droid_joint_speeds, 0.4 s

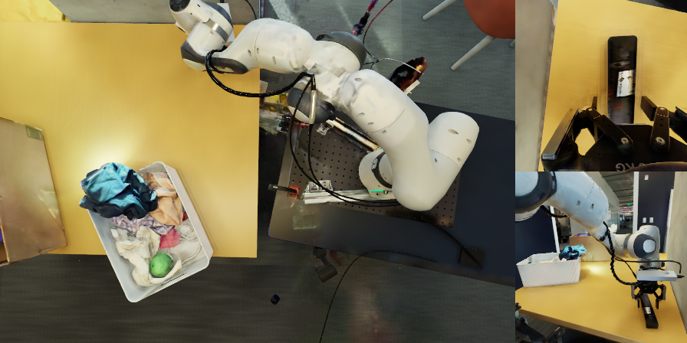R joints -20 69 -5 -57 -3 120 -44, 671 -311 21, -16 -7 -99, -42 91 0, 75. Camera 392 170 1122, 2 -7 -100, -97 -23 0

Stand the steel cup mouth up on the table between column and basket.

[0.05, -0.54, -0.02, -0.51, -0.07, -0.03, -0.07, 0.01]
